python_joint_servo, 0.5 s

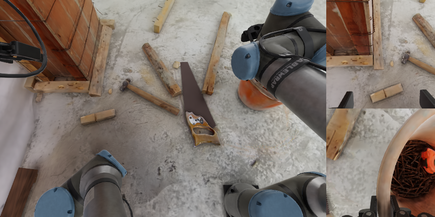R joints -72 -87 -113 -73 83 5, 466 -336 201, 3 -14 -99, 22 -96 15, 19. L joints -45 -55 -111 -86 71 41, 375 368 410, 46 -5 -89, -1 -100 4, 88. Camera 80 -1 765, 40 1 -92, 1 -100 -1
right.servo_j([-1.258, -1.512, -1.967, -1.278, 1.446, 0.086])
right.gripper.move(0.019)
left.servo_j([-0.792, -0.957, -1.937, -1.508, 1.240, 0.723])
left.gripper.move(0.088)

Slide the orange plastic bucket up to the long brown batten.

right.servo_j([-1.035, -1.348, -2.101, -1.306, 1.452, 0.146])
right.gripper.move(0.000)
